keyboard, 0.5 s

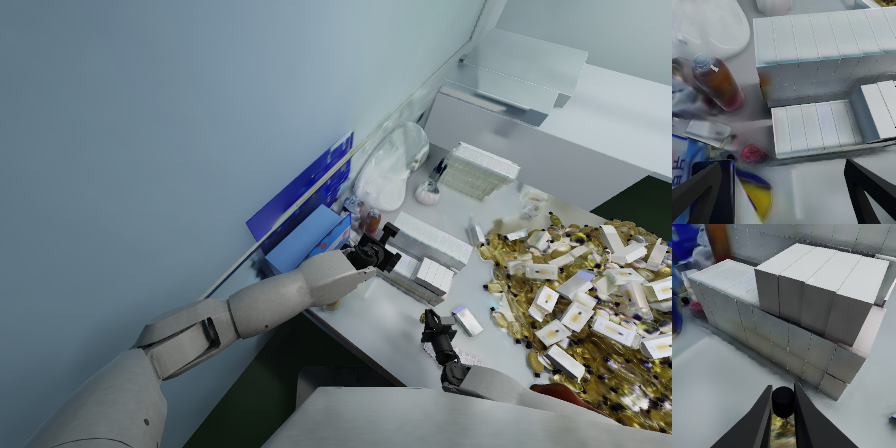R 339 877 175, -2 38 93, 100 1 2, 15. L 166 727 352, 45 71 53, 76 0 -65, 90. Base. Camera 999, 1 85 53, 100 -1 0

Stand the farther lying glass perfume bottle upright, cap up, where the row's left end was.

R> a70 f14 w40 i14 e1 j1 x15
